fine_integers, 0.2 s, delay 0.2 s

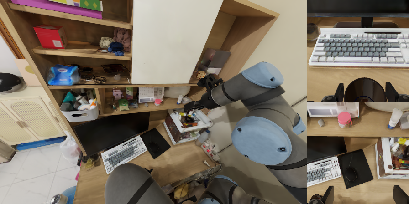R 376 -362 645, 50 1 -87, 1 -100 -1, 87. L 313 -77 116, 77 28 -58, 34 -94 0, 65. Camera 76 0 971, 72 -33 -61, -29 -94 15
37572,-36157,64487,-30232,-131,-8081,8735,31309,-7712,11564,-26188,-4570,-13531,6462

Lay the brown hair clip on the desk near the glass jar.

37573,-36156,64486,-30232,-131,-8080,8743,34363,-4341,12510,-26023,-4889,-12342,6394
